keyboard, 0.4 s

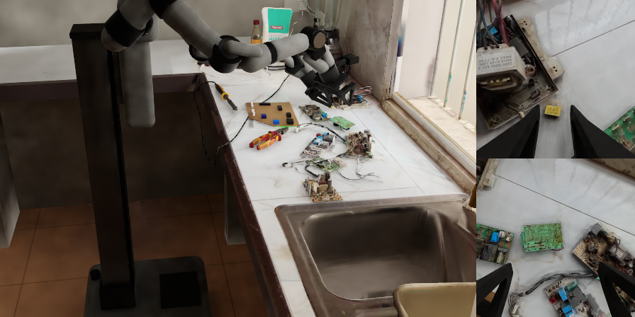R 323 694 1791, 42 87 28, 56 0 -83, 88. L 327 792 2002, 65 74 -20, -29 0 -96, 32. Base. Camera 814, 0 45 89, 100 0 0

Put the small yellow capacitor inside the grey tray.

L> f6 s1
